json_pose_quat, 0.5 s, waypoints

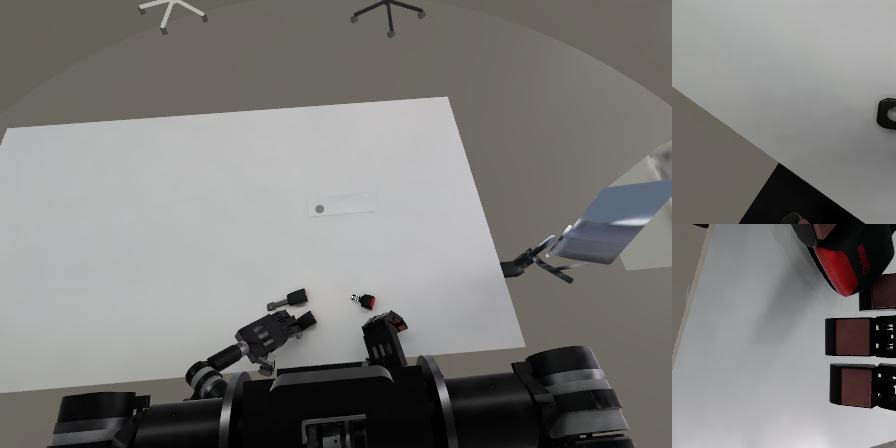R 233 -184 36, 45 47 -76, 81 -57 13, 37, tips -27 91 161, -19 147 173, -39 146 131, -37 166 105. L 194 223 79, -53 -58 -62, -74 -2 67, 117, tips -34 -92 163, 53 -218 212, 52 -240 182, 47 -262 153. Camera 50 -15 1438, 42 -2 -91, -8 -100 -2
{"right": {"position": [0.233, -0.184, 0.036], "rotation": [0.104, -0.822, -0.450, -0.332], "gripper": 0.037, "thumb": [-0.027, 0.091, 0.161], "index": [-0.019, 0.147, 0.173], "middle": [-0.039, 0.146, 0.131], "ring": [-0.037, 0.166, 0.105]}, "left": {"position": [0.194, 0.223, 0.079], "rotation": [0.435, 0.715, -0.546, -0.041], "gripper": 0.117, "thumb": [-0.034, -0.092, 0.163], "index": [0.053, -0.218, 0.212], "middle": [0.052, -0.240, 0.182], "ring": [0.047, -0.262, 0.153]}}

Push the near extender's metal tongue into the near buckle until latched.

{"right": {"position": [0.246, -0.169, 0.035], "rotation": [0.118, -0.803, -0.483, -0.327], "gripper": 0.035, "middle": [-0.039, 0.146, 0.130]}, "left": {"position": [0.194, 0.223, 0.078], "rotation": [0.437, 0.715, -0.545, -0.041], "index": [0.054, -0.218, 0.212], "middle": [0.052, -0.239, 0.181]}}
